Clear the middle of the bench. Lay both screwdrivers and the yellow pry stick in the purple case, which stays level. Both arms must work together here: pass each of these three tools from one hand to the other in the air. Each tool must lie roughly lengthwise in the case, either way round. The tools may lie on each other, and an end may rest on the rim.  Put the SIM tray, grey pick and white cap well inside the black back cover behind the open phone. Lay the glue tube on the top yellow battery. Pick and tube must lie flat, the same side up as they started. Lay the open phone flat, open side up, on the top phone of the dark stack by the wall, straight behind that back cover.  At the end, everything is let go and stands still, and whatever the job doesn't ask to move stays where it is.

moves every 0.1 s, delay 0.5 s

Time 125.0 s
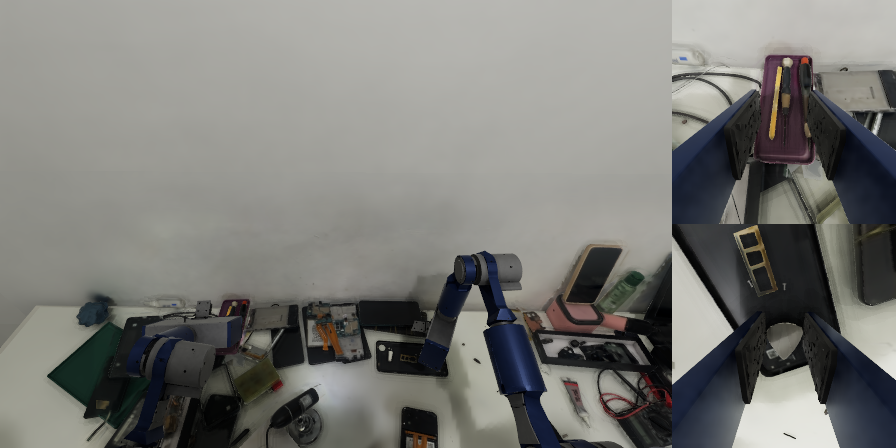C541 R554688343500600500548500588026e570627276 L431667356497577564600500505034e436635240 E500541

hold
hold
hold
hold
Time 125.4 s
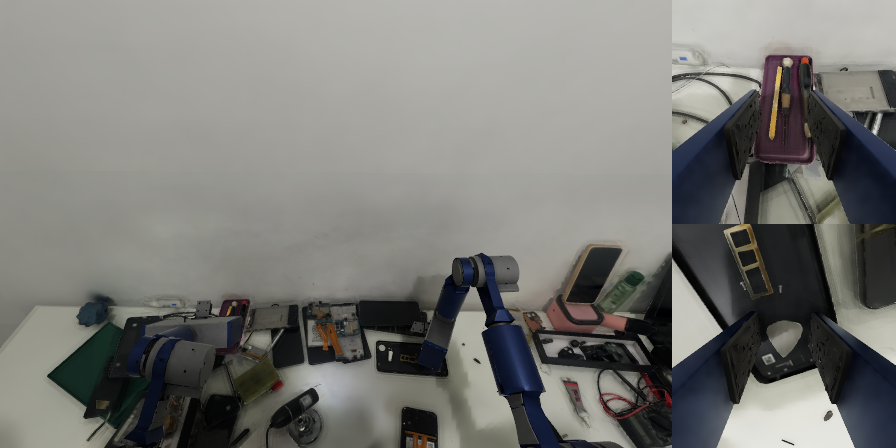C541 R555689344501600500548499588035e570627276 L431667356497577564600500505034e436635240 E500541

R500487500
R499474500
R509472497502508501510
R519473494504516502510
R522474493505518503500
R522476491504517503500
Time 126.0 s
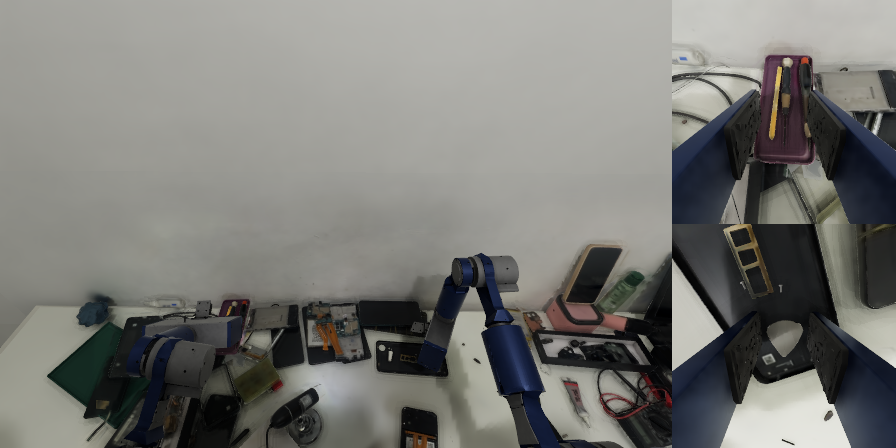C541 R555689343501600500548500588033e570627276 L431667356497577564600500505034e436635240 E500541

R512486496503509501500
R502496500
R500500500
hold
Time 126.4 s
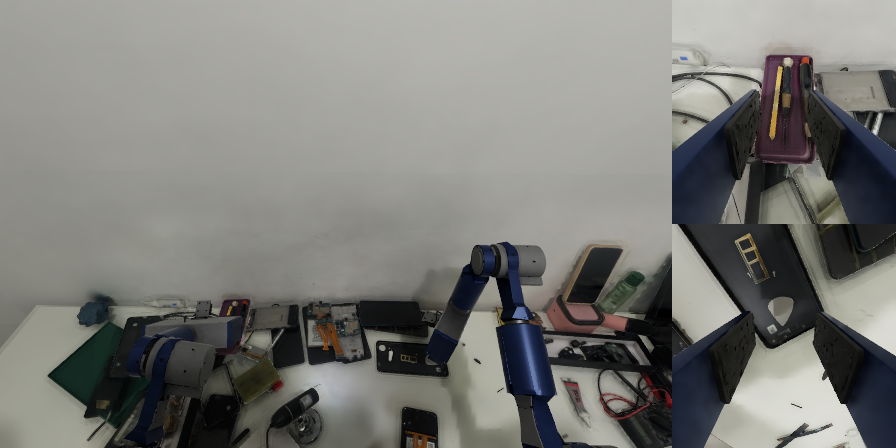C541 R559676342499600504561497579042e569628276 L431667356497577564600500505034e436635240 E500541

hold
R502501499500502501500e500501499
R507504499500506503500e501503496
R514508498500510506500e503505492
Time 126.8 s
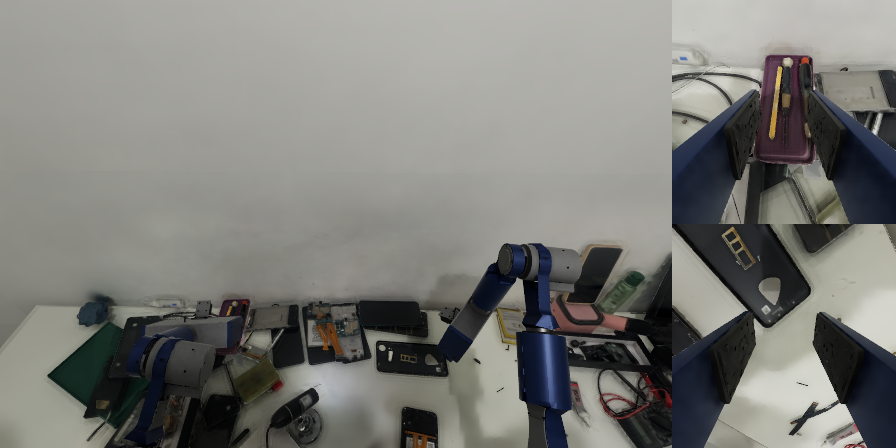C541 R564672340498600508570495571042e570629273 L431667356497577564600500505034e436635240 E500541

R522511496501515508500e504508488
R532513494502519509500e506510484
R542513492503522508500e507511482
R552513489504525507500e508511480
R559512485505526505500e508511478
R565509480506526502500e509510477
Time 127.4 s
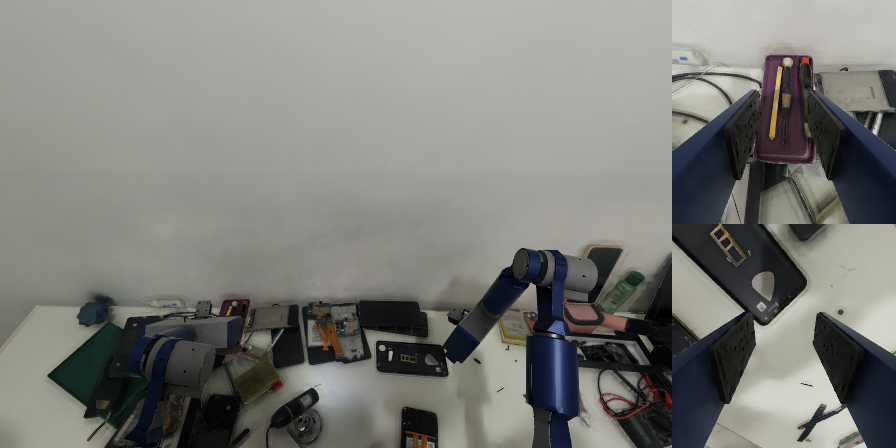C541 R568674340493599509578500563042e571630271 L431667356497577564600500505034e436635240 E500541

R567506474505525499500e510510476
R564502472505522497500e510508478
R559499472504519496500e509506480
R551496473503516496500e508505484
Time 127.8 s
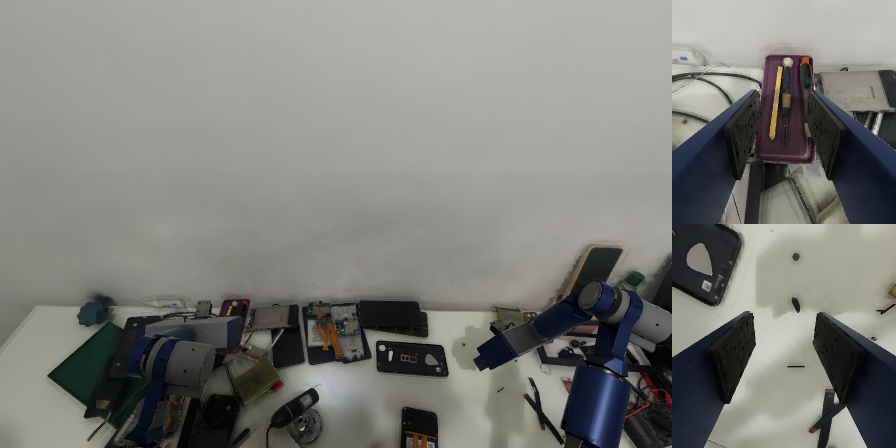C541 R587679336486597519594508533042e574635263 L431667356497577564600500505034e436635240 E500541

R538495479503511496500e505503487
R522497488502506497500e502502491
R508499495e501501496
hold
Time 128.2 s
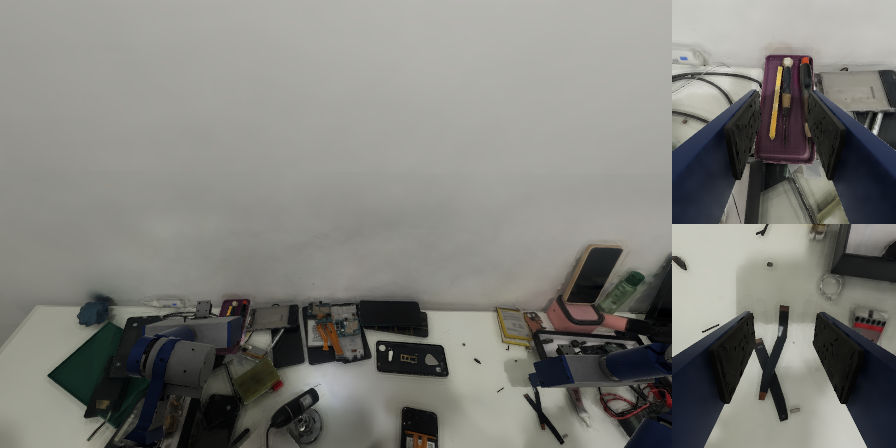C541 R614681325496595530600504499042e577639254 L431667356497577564600500505034e436635240 E500541

hold
hold
hold
R502506499500501500500
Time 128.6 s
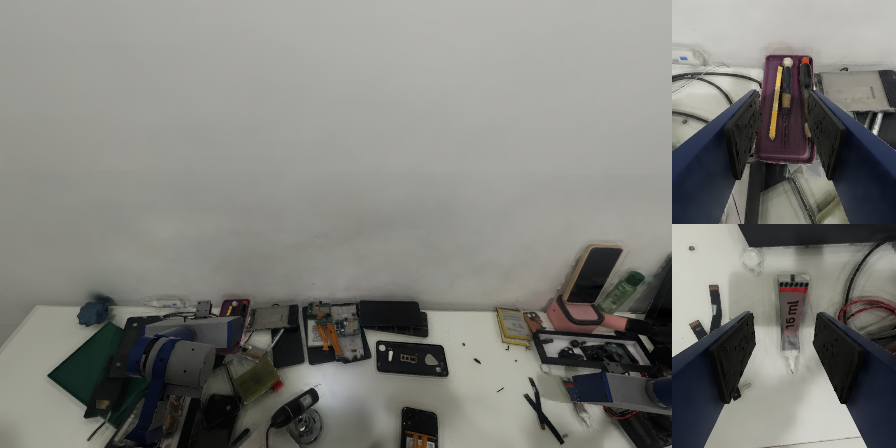C541 R628679318505594533599500484042e579640249 L431667356497577564600500505034e436635240 E500541

R504512499500503500500
R504513499500503500500
R502508499e509502489
R501508499e512503486
R501512499
R500513500
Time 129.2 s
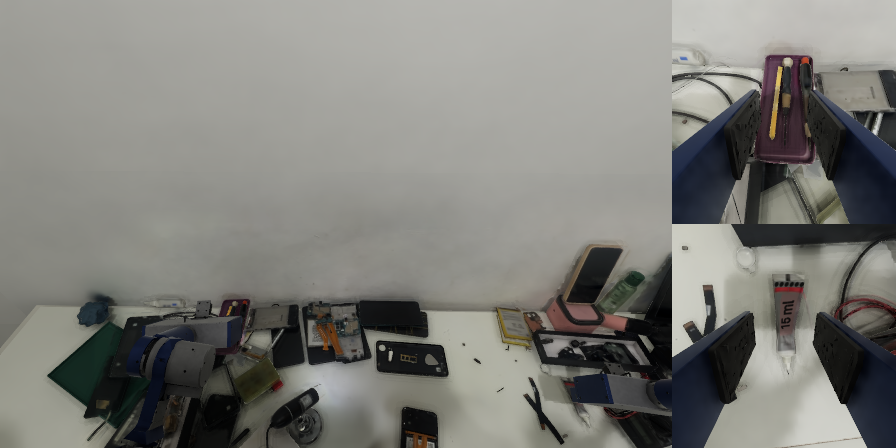C541 R629680318507594534599499483042e580640248 L431667356497577564600500505034e436635240 E500541

R499509500
R500505500
R500503500500500500469e507501494
R500501500500500500469e507501495
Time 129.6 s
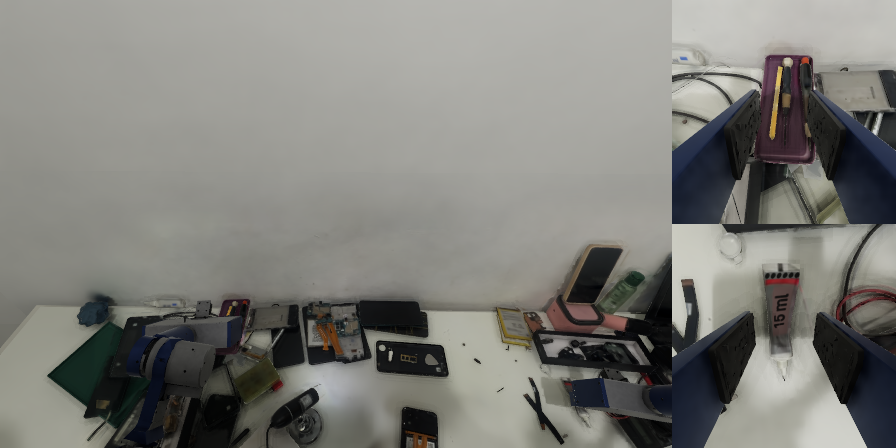C541 R630685318507594534598499481042e581641244 L431667356497577564600500505034e436635240 E500541

R500500499499500500489
R500500500500500500491
R500500500500500500491
R500500500500500500491
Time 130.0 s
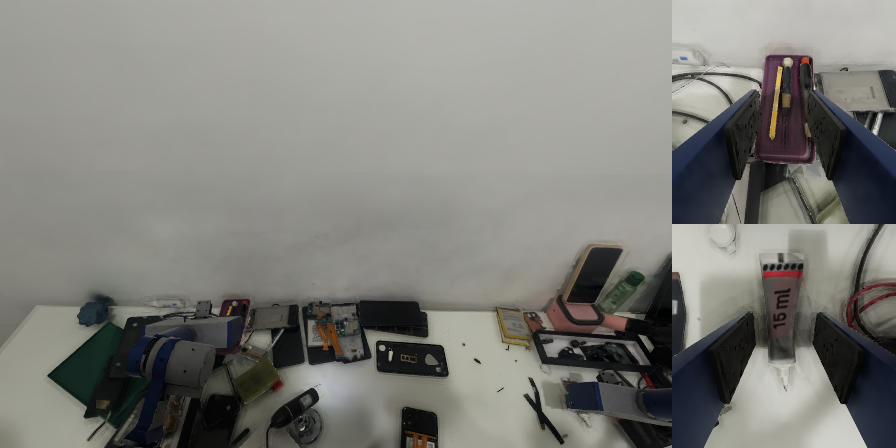C541 R630688318507594534598500480033e580641242 L431667356497577564600500505034e436635240 E500541

R500495500
R500490500
R500483500
R500478500
